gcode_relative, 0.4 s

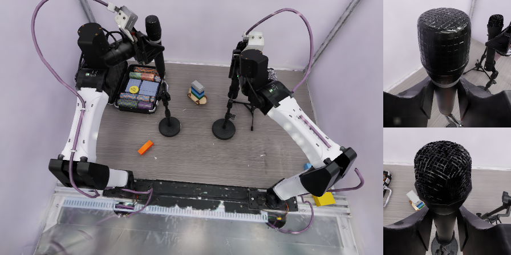R 402 -104 358, 96 6 -26, 6 -100 0, 34. L 373 177 454, 67 -74 1, -74 -67 2, 34. Camera -165 33 912, 47 2 -88, 7 -100 1

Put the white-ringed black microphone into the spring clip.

T1 G91 G1 X-5.8 Y0.6 Z-8.4 A-0.9 B-2.1 C-0.8 S0.0
T2 G91 G1 X0.0 Y0.0 Z0.0 A0.0 B0.0 C0.0 S0.0
